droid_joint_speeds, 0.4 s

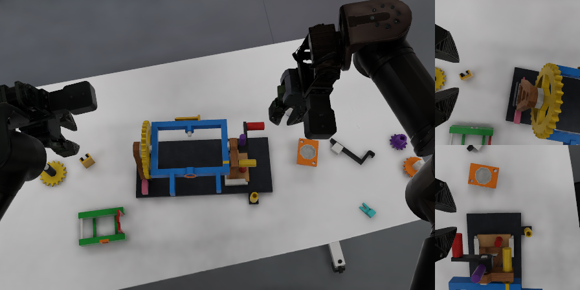R joints -91 -37 91 -47 9 -72 72, 524 -244 208, -2 14 -99, 13 98 14, 20. L joints -64 38 -54 -89 -25 43 -93, 565 212 212, 13 -16 -98, -99 -4 -12, 35. Camera 149 -28 1099, 36 -7 -93, -18 -98 0

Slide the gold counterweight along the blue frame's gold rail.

[0.00, 0.00, 0.00, 0.00, 0.00, 0.00, 0.00, 0.78, -0.17, -0.25, -0.39, 0.49, 0.03, 0.58, 0.10, 0.62]
